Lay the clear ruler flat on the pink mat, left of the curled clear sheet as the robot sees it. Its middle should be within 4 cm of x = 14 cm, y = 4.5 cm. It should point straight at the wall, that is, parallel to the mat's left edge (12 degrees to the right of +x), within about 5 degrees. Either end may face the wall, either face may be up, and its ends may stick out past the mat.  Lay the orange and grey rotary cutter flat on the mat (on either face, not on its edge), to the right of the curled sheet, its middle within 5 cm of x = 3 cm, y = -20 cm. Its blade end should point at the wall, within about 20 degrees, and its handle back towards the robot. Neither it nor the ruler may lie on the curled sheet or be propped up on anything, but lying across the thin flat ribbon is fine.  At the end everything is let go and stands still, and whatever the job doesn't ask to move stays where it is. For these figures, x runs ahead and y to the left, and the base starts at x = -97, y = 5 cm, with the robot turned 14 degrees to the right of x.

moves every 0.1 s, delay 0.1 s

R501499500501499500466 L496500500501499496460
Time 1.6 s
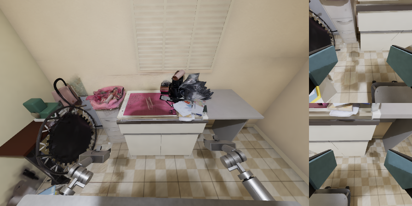C537 R598673367503569572600499497082e602632252 L399684357501569573600501498082e391635241 E500537

R502499499502498501467 L493499502502499493460
R504498499503497502482e525497494 L487500502502499489474
R505498499503496502495e532495494 L483501502502498485492
R509497498504495501500 L478501502503497484500
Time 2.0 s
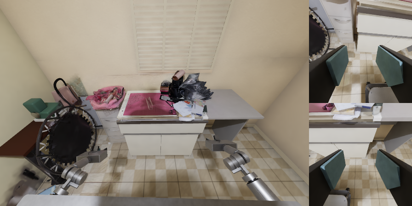C537 R600671367498566575600501502050e609631249 L395684357511566574598482500043e382633240 E500537

R509495498506494502500 L478501502503498482500
R511495497506493502500e539488488 L477501501503498481500
R513495496507492502500e546483490 L476501502503497482500
R514494497507491502500 L477501502503497483500
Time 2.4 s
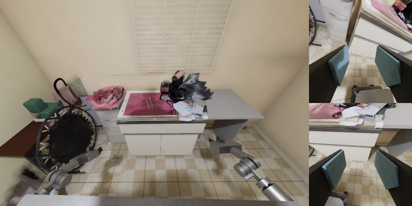C537 R603668367488558581599503512049e621628246 L387685358525557578590456503042e365626241 E500537

R513495497507492502500 L477501501503497482500
R515494497507492502500 L476502500502498482500
R514494497507492503500e536475500 L475503500502498483500
R514493498507492502500 L476502501503498483500
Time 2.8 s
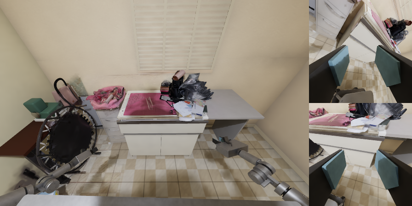C537 R607665365474548584596505527049e636620242 L378686358537545582571430506042e344611254 E500537

R514494497507492502500 L476501502503498482500
R514494497507492502500 L478501502503498482500
R511493498507491502500 L478501501503497482500
R513493499508492502500 L476503501502497483500
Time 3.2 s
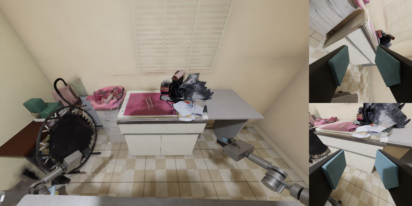C537 R612663363462537584592504540049e647610244 L368687358544529585547412506042e347612266 E500537

R513494498508492502500e512506503 L480501503503498482500
R512495499507492502500 L478500502501494484500
R507500500503496501500 L487503503503499490500
R506499500503497501500 L486501501502498490500
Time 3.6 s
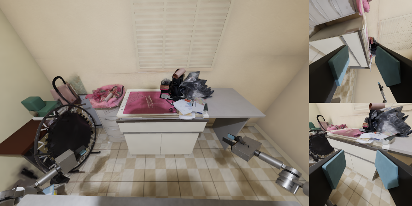C537 R619652362452528583587502550049e654601246 L361679359545515588521402506042e359617273 E500537

R503498499503497501500 L488502503503500491500
R504499500503497501500 L487501501503499491500
R503500501502498501500 L489502502503500492500
R503500501502499501500 L487503502503500491500
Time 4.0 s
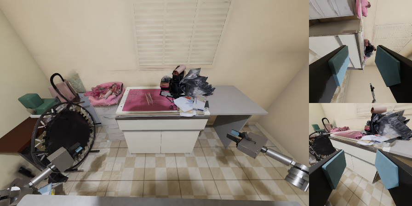C537 R620642362447524581584501554049e658596245 L357670359545507589507400504042e357616272 E500537

R503499500503497501500 L486501502503499489500
R503500500503497501500 L488502501503500492500
R502499501 L493501501502500496500
L497500501
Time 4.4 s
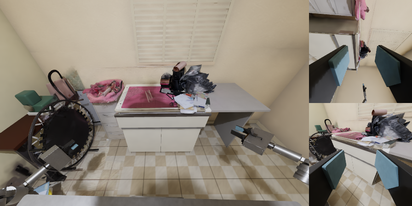C537 R621632361444521580582500557049e661590245 L353662359544498590493400502042e355613272 E500537

L499499501
L498498501
L498498501
L498498501
hold
B505500500
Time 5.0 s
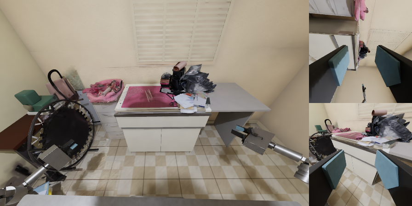C537 R621632361444521580582500557049e661591245 L352661359544498590493400501042e354614272 E500537

B510501500
B515501500
B518502501
B519503501
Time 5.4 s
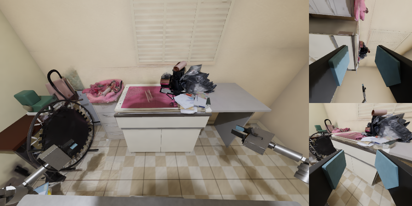C537 R621632361444521580582500557049e661591245 L352661359544498590493400501042e354614272 E500537

B519503500
B519503500
B519503500
B519503501
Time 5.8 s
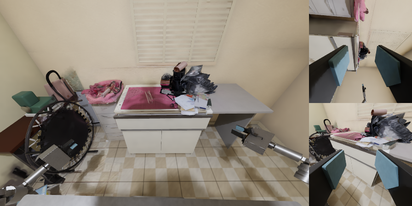C537 R621632361444521580582500557049e661591245 L352661359544498590493400501042e354614272 E500537

B519503501
B519503500
B518503500
B518503501
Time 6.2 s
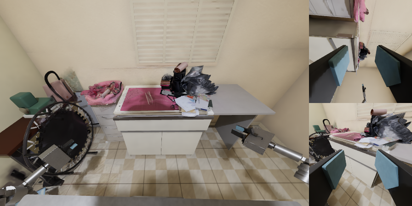C537 R621632361444521580582500557049e661591245 L352661359544498590493400501042e354614272 E500537

B518503501
B519503500
B519503500
B519503500
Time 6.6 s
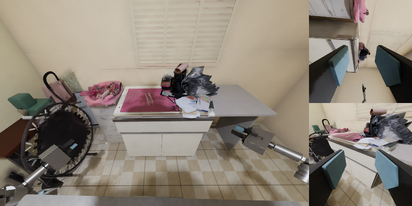C537 R621632361444521580582500557049e661591245 L352661359544498590493400501042e354614272 E500537

B519503501
B519503501
B519503500
B519503500
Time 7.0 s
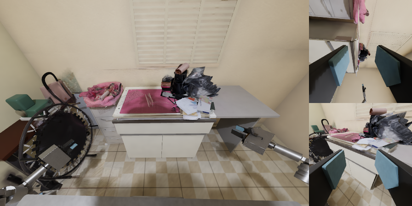C537 R621632361444521580582500557049e661591245 L352661359544498590493400501042e354614272 E500537

B518503500
B518503501
B518503501
B519503501
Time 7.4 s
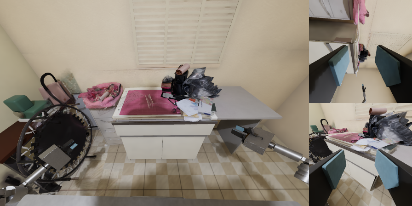C537 R621632361444521580582500557049e661591245 L352661359544498590493400501042e354614272 E500537

B519503500
B519503500
B519503501
B519503501
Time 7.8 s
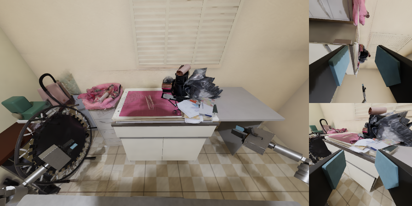C537 R621632361444521580582500557049e661591245 L352661359544498590493400501042e354614272 E500537

B519503500
B519503500
B519503501
B519503501
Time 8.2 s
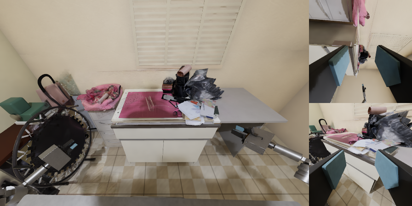C537 R621632361444521580582500557049e661591245 L352661359544498590493400501042e354614272 E500537

B519503500
B518503500
B518503501
B518503501
